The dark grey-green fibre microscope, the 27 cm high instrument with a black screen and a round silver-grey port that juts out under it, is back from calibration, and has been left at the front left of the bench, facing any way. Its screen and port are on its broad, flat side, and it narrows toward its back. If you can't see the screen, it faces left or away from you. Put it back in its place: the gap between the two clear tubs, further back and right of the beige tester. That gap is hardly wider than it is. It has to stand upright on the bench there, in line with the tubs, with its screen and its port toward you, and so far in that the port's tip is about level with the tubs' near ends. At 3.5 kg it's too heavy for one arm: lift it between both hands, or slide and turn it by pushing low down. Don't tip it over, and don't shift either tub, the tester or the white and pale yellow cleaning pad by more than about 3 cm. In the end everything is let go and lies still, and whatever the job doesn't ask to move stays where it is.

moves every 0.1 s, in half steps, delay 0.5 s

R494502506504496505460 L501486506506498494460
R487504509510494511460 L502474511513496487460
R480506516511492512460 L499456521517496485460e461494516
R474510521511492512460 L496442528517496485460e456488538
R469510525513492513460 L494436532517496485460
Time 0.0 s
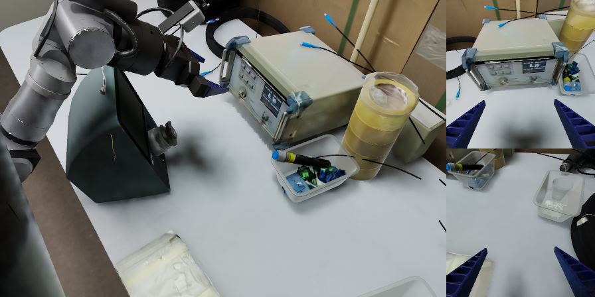C551 R517654275559559555568500427104e430588195 L495623398572558538545503411103e401618345

R468510527512490515460 L484444532515496484460
R468510532510490514471 L471446541515496484474e448484521
R468510534510490514487 L466450542514496485491e442480527
R467510536512490515500 L455462540510498488500
R468508534510490514500 L446476539508500488500
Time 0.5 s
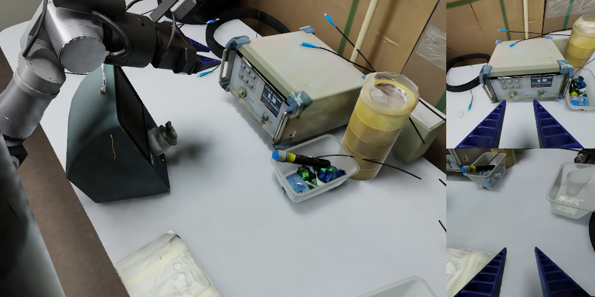C551 R513655279551559563571511431045e436586190 L495614402576546546549507413042e395617347

R470508535510492514500 L440482542509500489500
R471506538509492515500 L434500536505500492500
R471504538509490515500 L429514533500500496500
R473504538509490515500 L428520530498500496500
R475504539509490515500 L431526527497502498500
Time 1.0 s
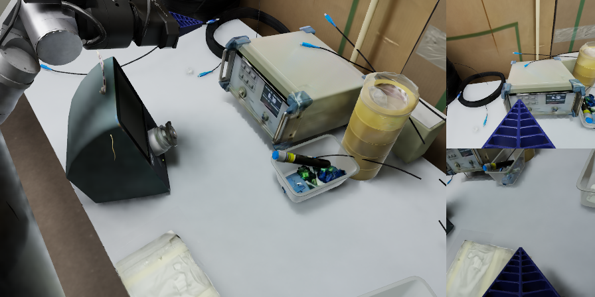C551 R504657288537557573574529440000e446587186 L488600412581527552552510415000e382613350

R474502540509490515500 L431536522494502498500
R475500539509490515500 L432538520493502500500
R475500539509490515500 L434542517492504502500
R477498540507490514500 L435548513490506505500
R477498540507490514500 L436554511487504506500
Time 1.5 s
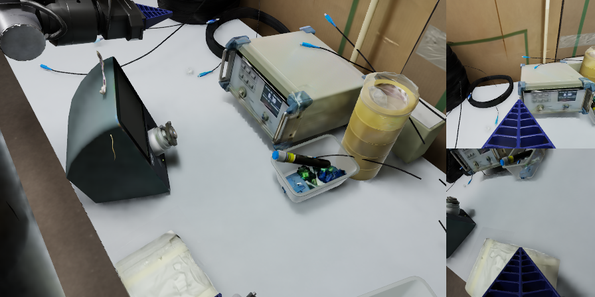C551 R496659297523555581573545449000e456591186 L472601419584520551551508414000e362602347

R477496540506490516500 L438558508486504507500e497284619
R477496540506490516500 L437564502483506508500e528330604
R477494540506490516500 L437566498482510510500
R474494540506490516500 L439562499481510511500
R472490544508488517500 L444560498478508512500
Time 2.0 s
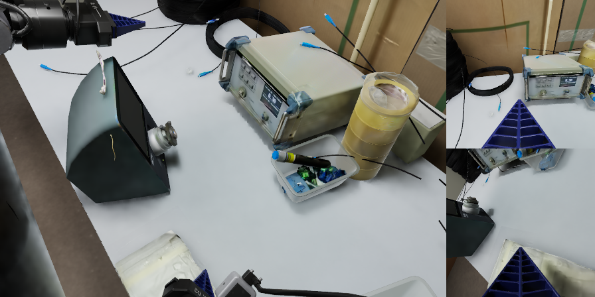C551 R490658307508550586570559459000e468595189 L457609423586522545546500411000e345577353

R475492539506490516500 L452552497480506509500
R473490542505490518500 L457552493477508509500
R462484552506488523500 L459556490471512512500
R474488536505492515500 L474536495482508510500
R474490533503492514500 L482528498485506509500
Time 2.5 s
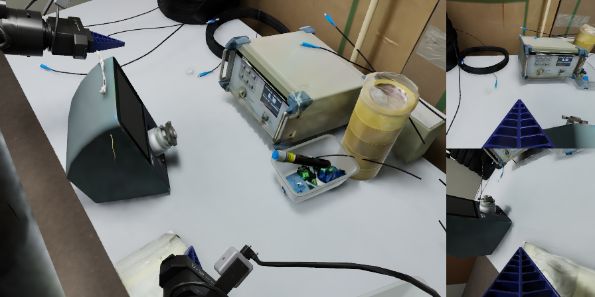C551 R484657317495546589563570468000e479599194 L444621423588532536541489409000e349544374

R460484543503490521500 L483530489475508510500
R469484537505492515500 L486522496483508508500
R467486533503494514500 L492518497484506506500
R456482538503492521500 L495520490476508508500
R461480534502492518500 L497516493483506508500
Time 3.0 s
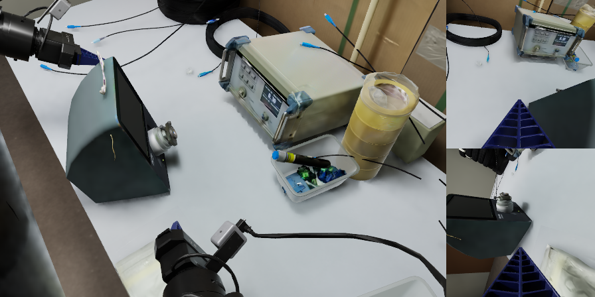C551 R476653328479538590552582478000e488603203 L434634421587546520536471411000e360539384

R462484533501494517500 L502510497483506508500
R453480536501494520500 L502512489477506509500
R455482533502494518500 L505506496483506508500
R463488524502494516500 L504504493486506507500
R468490520501496513500 L506500494487504506500
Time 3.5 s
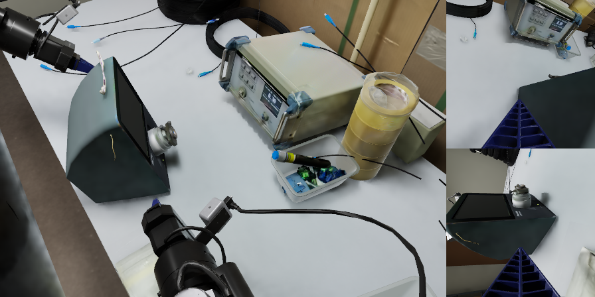C551 R467649337467531589540590483000e490607211 L431640417584555505533457416000e363541387

R472490518501498510500 L505500496488504504500
R476492515501498510500 L505500496491504503500
R481494511500498507500 L504500498493502503500
R485496509498498506500 L504500498493502503500
R488496507
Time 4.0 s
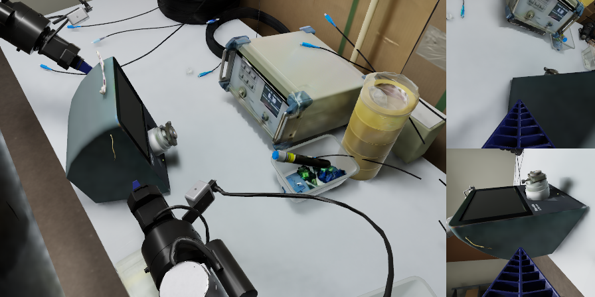C551 R456644345458523588525596487000e487612220 L432643415579561490533445423000e366543389

R491498506501498506500 L503498499496500500500
R491498506501498506500 L500500496493500503500
R495498508500500507500 L499500497493502503500
R492498509500498507500 L501498498493504503500
R493498507 L503500499493502503500
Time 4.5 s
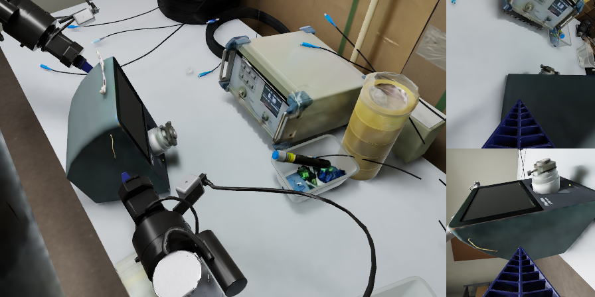C551 R451642349456520587518597487000e486613224 L432643414576562483533440427000e367545389

R498500503
hold
hold
hold
Le478518486
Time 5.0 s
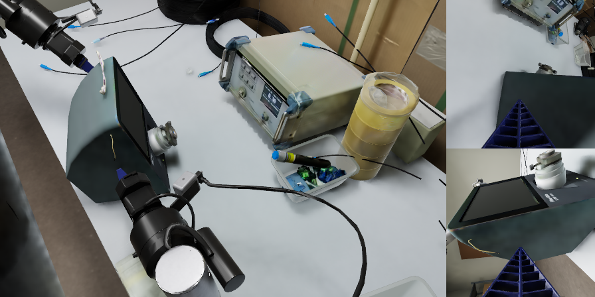C551 R448642350453517587513598488000e484614226 L433643413575563479533437430000e367547390

Le460538474
L501496506e457546467
L495498504e459552464
L486508500497494501500e458562458
L478512498495490504500e461570453
L480508506498490503500e466576449
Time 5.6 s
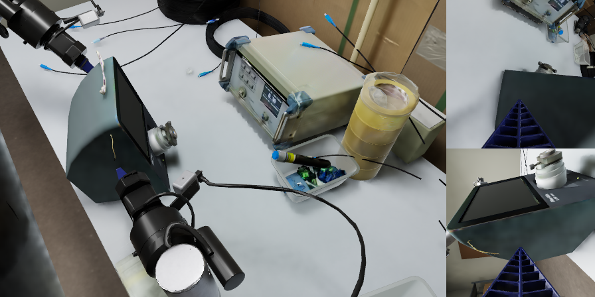C551 R448642351453517587513598488000e484614226 L433643412574563477533436430000e365550389

L482504510501492503500e473586449
L484506511500494504500e483600446
L486506510501494503500e490602449
L485506516501492506500
L479510518501490506500
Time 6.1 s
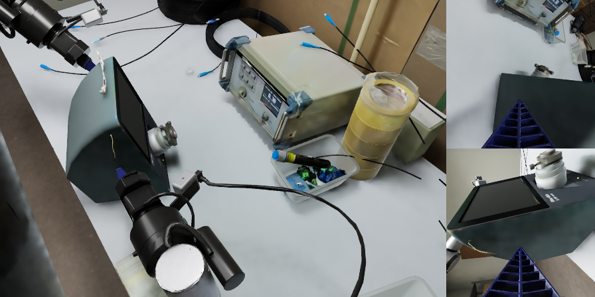C551 R448642351453517587513598488000e484614226 L435642412575562476530436429000e359560383

L478512516500490507500e494558465
L479514515500490507500e494558465
L481510519501488506500
L477510521501488506500
L474514519502488508500
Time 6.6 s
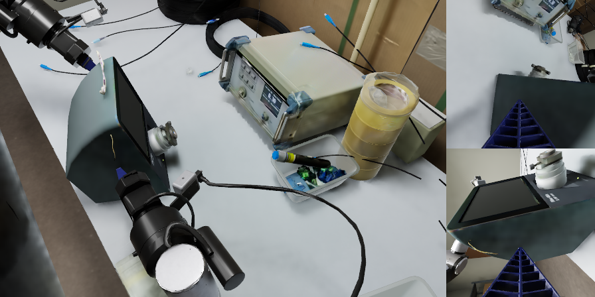C551 R448642351453517587513598488000e484614226 L436641411576560475528435429000e357569378

L479512510500492507500
L487510506501496506500
L490508505
L493506503
L496504502
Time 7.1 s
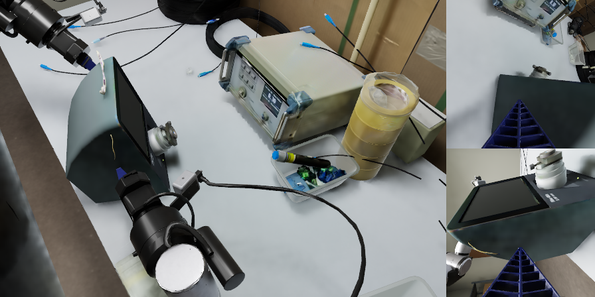C551 R448642351453517587513598488000e484614226 L435641412576561476530435430000e357574376

hold
hold
hold
hold
R496496507 L499498483
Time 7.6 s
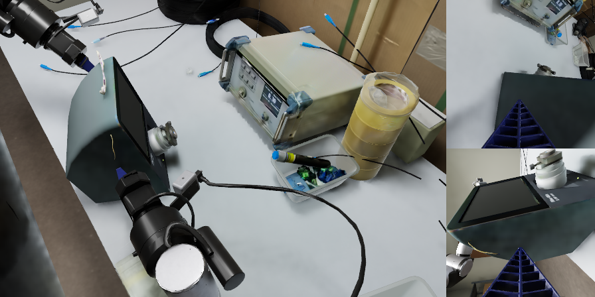C551 R448642351453517587513598488000e484614226 L433642413575562478533436430000e356576374

R490494515 L499496464
R486494517 L500498460
R489496514 L500496467
R495498508 L500498481
R496498507501500503500 L500498486
R496498507 L501498484
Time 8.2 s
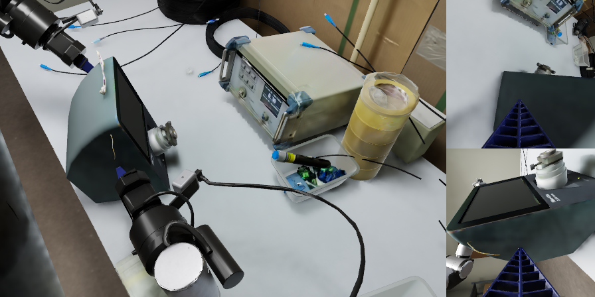C551 R448641352453517587513598488000e484615227 L433642411575563478533436430000e355576373

R497500505 L499500487
R500496504 L501498487498504499500
R500492507 L503498481496506500500
R500492507503502499500 L503498481496504500500
R499488509 L504496479496504500500
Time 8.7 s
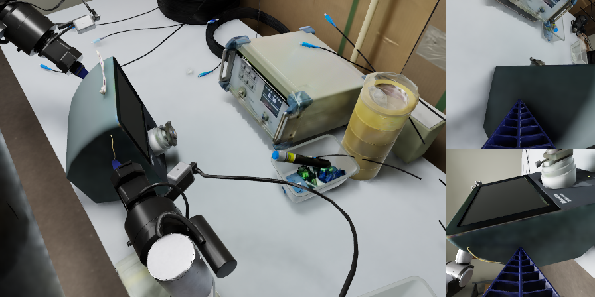C551 R446640355453516587512599488000e484615230 L433642405575563478533437430000e351575369

R500484512e508498505 L506494475495506497500
R499480513506502502500e509498508 L507492471495508497500
R499476513506502502500 L508492469492508497500
R499478513 L508492469492508497500
R499478513 L508492469492508497500
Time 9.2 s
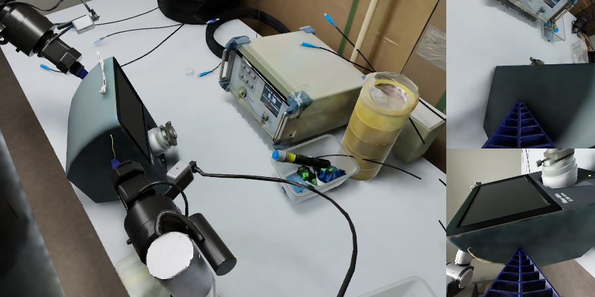C551 R445640355452517586512598488000e484615230 L433642404575563479534437430000e350574368

R499478513506500502500 L508492469493506496500
R499478513506500502500 L508492469493506496500
R500478512 L510492470492508497500
R500478512 L510492470494508498500
R500478512 L510492470494508498500
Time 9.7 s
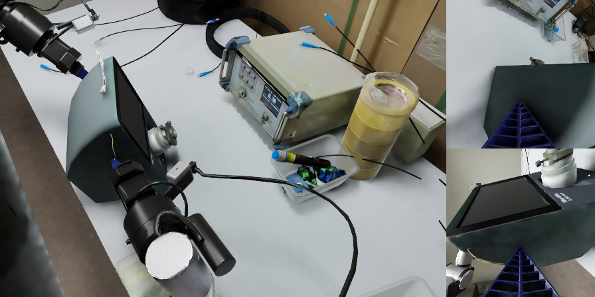C551 R445640355453517587512599487000e485615230 L433642404575563479534437430000e350574368

R500478512 L510492470495508497500
R499478513 L510492470493508496500
R499478513 L510492470493506496500
R500478512 L510492470493506496500
R500478512 L510492470493506496500
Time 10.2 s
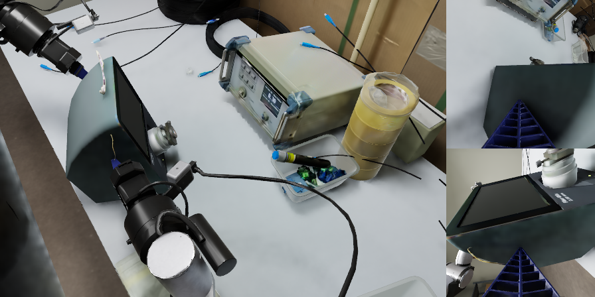C551 R445640355453516586512599488000e485615230 L433642404575563479534437430000e350574368

R500478512 L510492470494508498500
R500478512 L510492470494508498500
R500478512 L510492470495508497500
R500478512 L510492470493506496500
R500478512 L510492470493506496500
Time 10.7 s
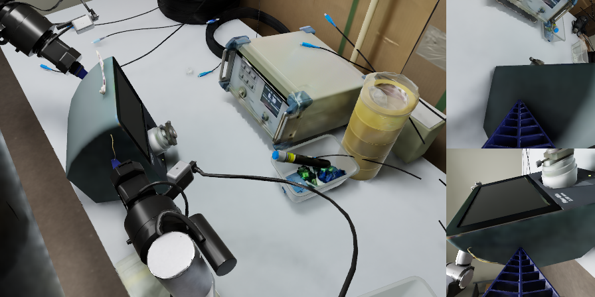C551 R445640355453516586512599488000e485615230 L433642404575563479534437430000e350575368

R499478513 L510492470493506496500
R499478513 L510492470493508496500
R500478512 L510492470494508498500
R500478512 L510492470492506497500
R500478512 L510492470493506496500
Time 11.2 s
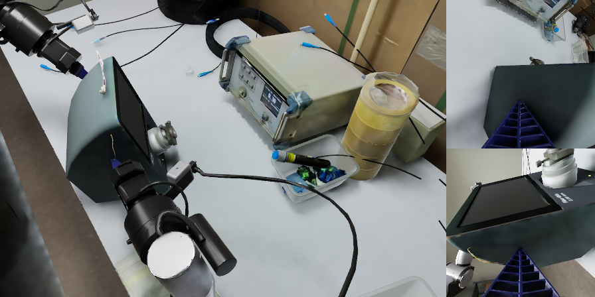C551 R445640355452516586512599488000e485615230 L433642404575563479534437430000e350574368

R500478512 L510492470493508496500
R500478512 L510492470495508497500
R500478512 L510492470494506498500
R497468519508502503500 L512492463492508497500
R496458524509504504500 L515490455492510495500
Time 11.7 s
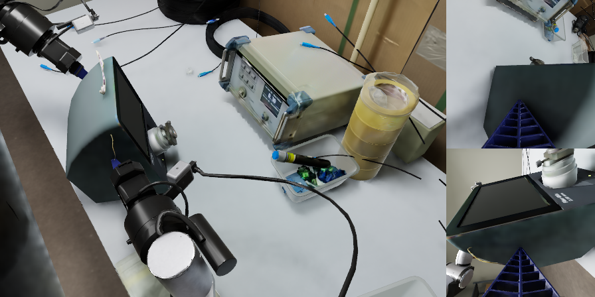C551 R445640355452516586512599488000e485615230 L433642404575563479534437430000e350574368

R494448527511504505500 L515486450490512493500
R495438530511504505500 L516484446489514495500
R495436530511504505500 L516480446489514495500
R495428537513504506500e508500522 L513482454491512496500
R494426534514504504500 L513474454491512496500
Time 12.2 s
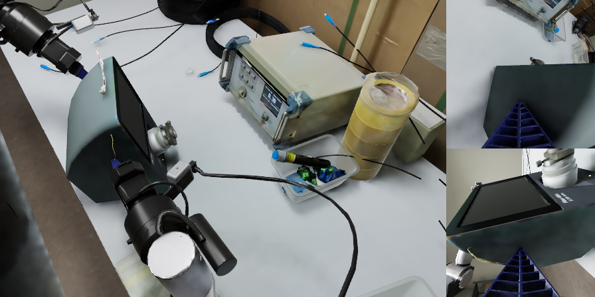C551 R445640355452516586512599488000e485615230 L433642404575563480534437430000e350574368

R487424527514500504500 L517468451490512493500
R488404537516502505500e516498522 L515468458492510495500
R489390543516504505500e520498525 L518452443488512492500e490476501
R490410527514500504500 L517454451490510493500e489474498
R489372543518502505500e523496524 L526434426485512490500e483466494
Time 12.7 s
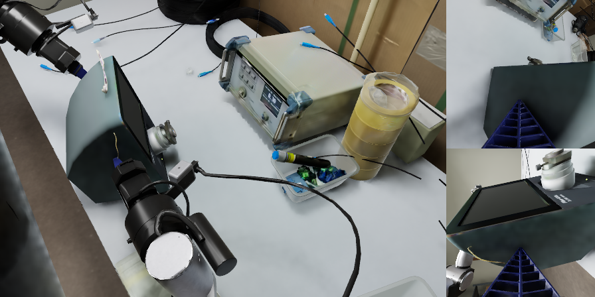C551 R446640355453517587512598487000e486615230 L433640403575563478533437430000e350574368

R500500500500500500500 L500500500500500500500
R500500500500500500500 L500500500500500500500
R500510493 L490514515
R503524488 L493512510
hold
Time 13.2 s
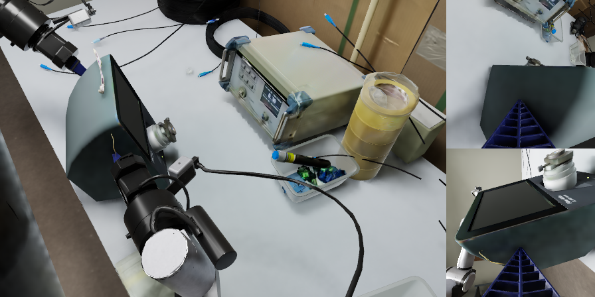C551 R447638354454518587511598485000e488614230 L431639406574564481536437431000e349571368

hold
R494504501505490492500 L502502497494498501500
R489508502510480485500 L505504492490494501500
R493508510511480483500 L505504492487494501500
R495508511510482485500 L505504492490496501500
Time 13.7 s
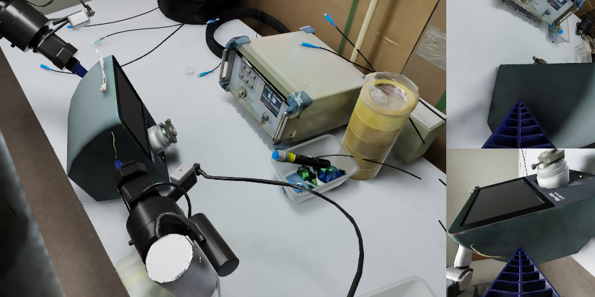C551 R447640354454519587512598485000e488614230 L430641407574565482537438431000e350573368

R496504509508484488500 L504504493492498502500
R497502508507488490500 L503502492493498500500
R499496509503496495500 L502500489496500500500
R500492507 L503498488496502500500
R500492504503500499500 L503498488
R498488506 L504496486
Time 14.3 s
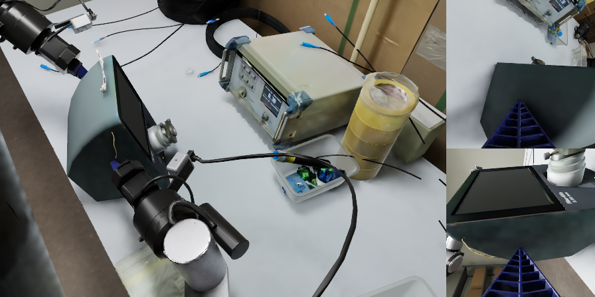C551 R445642355443518580525597496000e490614235 L431642406574564480541433437000e350573369

R499484509 L506496483497504498500
R498480511503500502500 L507494478495506497500
R499478513506502502500 L508492477495506497500
R499478513505502503500 L508492477495506497500
R499478513505502503500e506498506 L508492477495506497500
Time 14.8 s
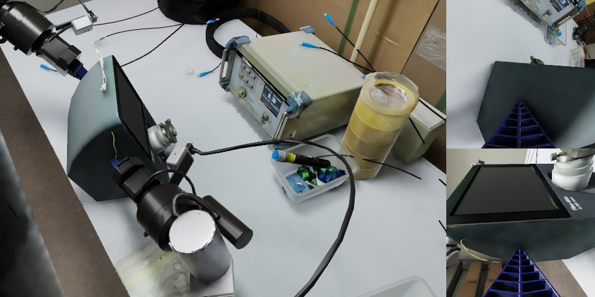C551 R444642356441519578529596499000e491614238 L432642405574564479541432439000e351573369

R499478513505502503500e507498507 L508492477495506497500
R499478513 L508494477495506497500
R499478513 L508492477495506497500
R499478513 L508492477495504497500
R499478513 L508494477495504497500
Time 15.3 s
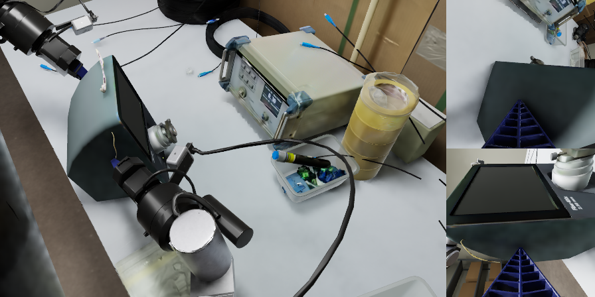C551 R444642356441519578529596499000e491614238 L432642405574564479541432439000e351573369

R499478513 L508494477495506497500
R499478513 L508494477494506498500
R499478513 L508494477494506498500
R499478513 L508492477495506497500
R499478513 L508492477495506497500
R499478513 L508494477495506497500
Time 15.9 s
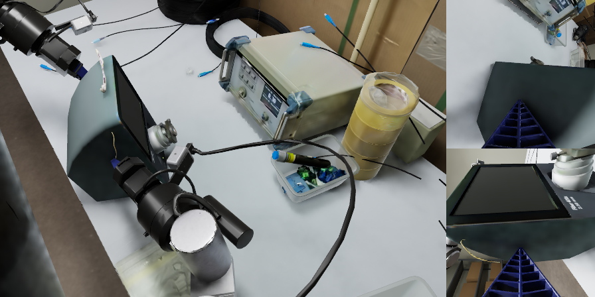C551 R444642356440519578528596499000e492613238 L432642405574564479541432439000e350573369

R498492503502500501500 L505498489498502499500
R499506494500500500500 L502502501500500500500
R500504496
R500504496 L500502504488498504500
R502504497 L496500509477498509500
